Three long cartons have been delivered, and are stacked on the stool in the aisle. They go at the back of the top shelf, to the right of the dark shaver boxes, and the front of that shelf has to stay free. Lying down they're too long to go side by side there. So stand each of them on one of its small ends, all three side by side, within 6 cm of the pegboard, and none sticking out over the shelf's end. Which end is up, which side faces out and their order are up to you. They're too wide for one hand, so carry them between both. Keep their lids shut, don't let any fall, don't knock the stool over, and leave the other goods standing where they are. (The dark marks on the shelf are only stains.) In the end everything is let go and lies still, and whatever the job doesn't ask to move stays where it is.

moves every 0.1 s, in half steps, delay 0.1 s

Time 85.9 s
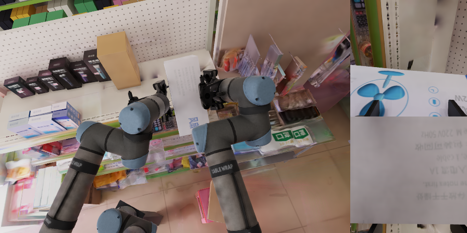C563 R509670365459574553484437576088 L477670359522573565484437576088

R468470532504498501500 L486468534
R466472533 L484468536506502499500
R466472535506498501500 L484470536506502499500
R466472535506498503500 L484470536508502499500
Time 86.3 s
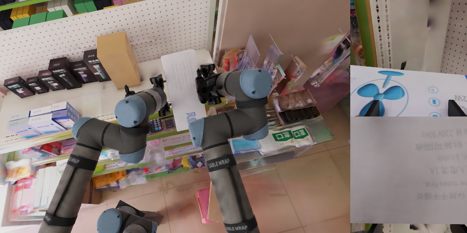C563 R506666370459574554484436575088 L474666363521572566484436575088

R466472535506498503500 L485470538508502499500
R466472535506500503500 L485470538508502499500
R466472535506500503500 L487470538508502501500
R464476535506500503500 L485474538508502501500
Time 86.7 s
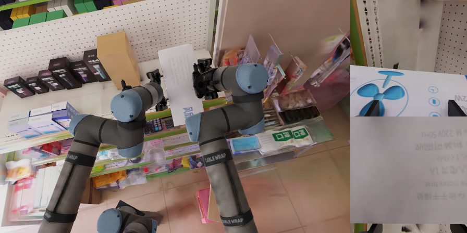C563 R504663374459572556484434574088 L472664367521571567484434574088

R464480537508498503500 L485476540510502501500
R463482539510498503500 L485480540510502501500
R463484539510498503500 L483482542510502501500
R463484539510498503500 L483482542512502500500
